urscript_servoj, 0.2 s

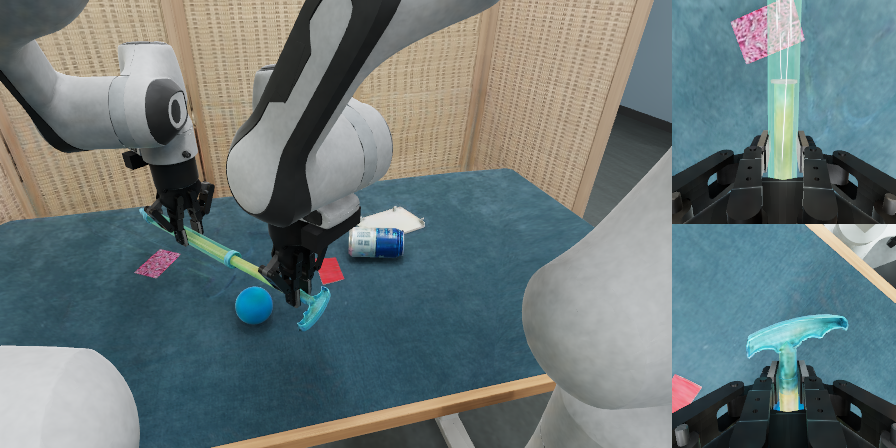R joints 3 -5 33 -154 8 149 127, 331 -14 118, -2 1 -100, -61 79 2, 16. L joints -3 17 -7 -125 3 141 -94, 550 154 114, -1 -1 -100, 61 -79 0, 24. Camera -147 54 543, 82 -22 -53, -26 -97 0
servoj([0.0479, -0.0955, 0.5823, -2.6956, 0.1381, 2.6062, 2.2150]) # right
rq_move(206) # right
servoj([-0.0437, 0.2989, -0.1268, -2.1769, 0.0449, 2.4625, -1.6448]) # left
rq_move(184) # left

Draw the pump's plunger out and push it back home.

servoj([0.0815, -0.2102, 0.5657, -2.8226, 0.2308, 2.6316, 2.1304]) # right
rq_move(254) # right
servoj([-0.0335, 0.3438, -0.1124, -2.1097, 0.0535, 2.4451, -1.6367]) # left
rq_move(255) # left
